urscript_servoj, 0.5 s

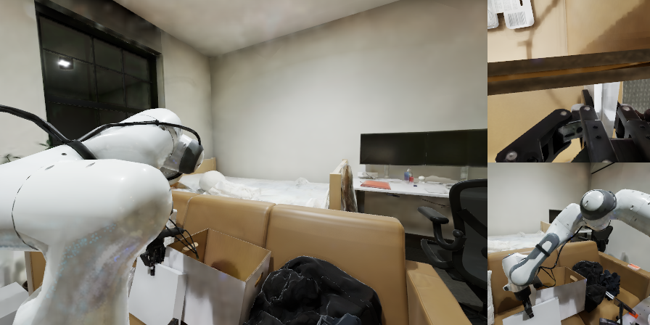R joints 19 63 28 -86 -30 125 -30, 439 405 186, -23 -19 -95, -97 5 23, 14. Camera -121 -304 721, 90 44 -8, 44 -90 -1
servoj([0.3323, 1.1020, 0.4840, -1.5079, -0.5272, 2.1800, -0.5152])
rq_move(211)

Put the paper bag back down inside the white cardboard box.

servoj([0.2815, 0.9284, 0.5430, -1.6348, -0.5074, 2.1458, -0.4906])
rq_move(254)
